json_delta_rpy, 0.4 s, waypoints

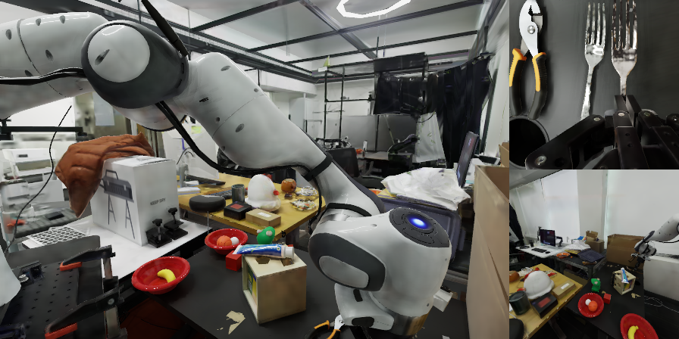R 615 -367 58, 21 22 -95, 13 -97 -20, 6. Camera 205 -571 519, 55 82 -19, 83 -56 -2

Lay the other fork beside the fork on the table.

{"arm": {"position": {"x": 7.2, "y": -6.8, "z": -22.6}, "rotation": {"roll": 2.1, "pitch": -1.2, "yaw": -4.3}, "grip": 0.00}}
